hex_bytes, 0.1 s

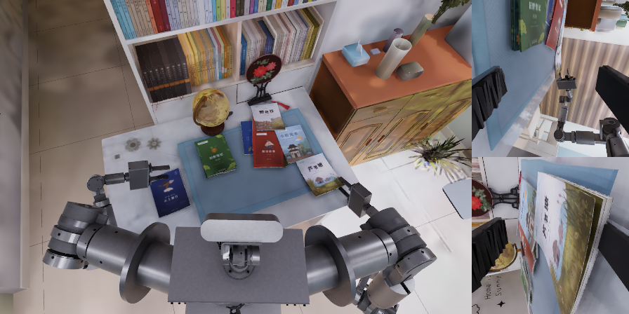R 562 1291 535, -44 35 83, 20 94 -29, 66. L -302 1198 549, 92 28 29, 24 -95 19, 68. Camera 1358, 2 88 47, 100 -2 0

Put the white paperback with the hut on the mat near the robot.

8037E67F480080080085980080080080080080049A
